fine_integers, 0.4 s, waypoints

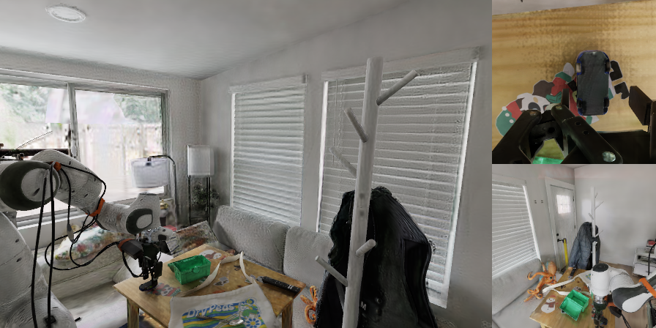R 363 203 29, -2 0 -100, -8 100 0, 62. Camera -49 -738 623, 70 71 -13, 71 -70 2
36323,20294,2870,1254,-31213,59,6182

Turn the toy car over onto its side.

36288,19924,5492,-2628,-30152,-728,8736
